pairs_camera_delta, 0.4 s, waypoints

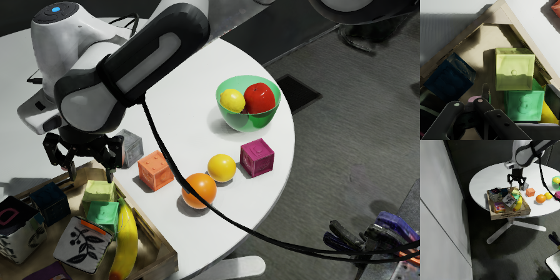R -223 69 985, 0 74 68, 100 5 -5, 67. Camera 824, 0 -74 -68

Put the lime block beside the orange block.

position x=-7 y=+28 z=+31 rotation rx=+0.2 ry=+0.0 rz=-0.1 grip=+1
